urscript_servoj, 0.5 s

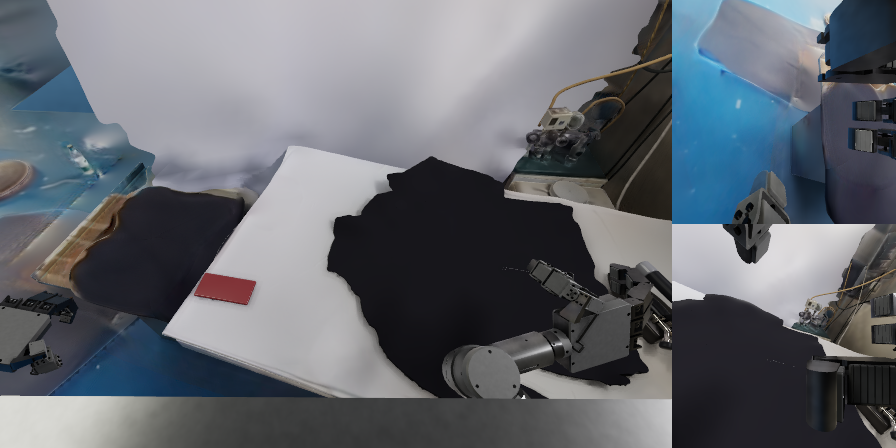R joints -111 105 -142 105 52 117 128, 361 -430 257, 94 -1 -34, 12 94 31, 124, tips -60 -28 152, -103 -170 146, -79 -190 142, -6 -90 64. L joints -51 -78 -140 90 -127 -49 -56, 310 624 70, -8 12 -99, 91 41 -2, 85, tips -58 65 140, -75 159 130, -55 187 129, -11 105 32. Torso joints 96. Base. Camera 58 -1 775, 64 0 -77, 0 -100 0
servoj([-1.9314, 1.8355, -2.4811, 1.8400, 0.9010, 2.0339, 2.2301]) # right
rq_move(0) # right
set_thumb([-0.060, -0.028, 0.152]) # right
set_index([-0.103, -0.170, 0.146]) # right
set_middle([-0.079, -0.190, 0.142]) # right
set_ring([-0.006, -0.090, 0.064]) # right
servoj([-0.8916, -1.3542, -2.4412, 1.5711, -2.2215, -0.8588, -0.9796]) # left
rq_move(87) # left
set_thumb([-0.058, 0.065, 0.140]) # left
set_index([-0.075, 0.159, 0.130]) # left
set_middle([-0.055, 0.187, 0.129]) # left
set_ring([-0.011, 0.105, 0.032]) # left
set_torso([0.096])
set_base([0.000, 0.000, 0.0000])

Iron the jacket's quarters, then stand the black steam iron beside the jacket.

rq_move(84) # left
set_thumb([-0.058, 0.066, 0.140]) # left
set_index([-0.075, 0.158, 0.130]) # left
set_base([0.001, 0.020, 0.0474])
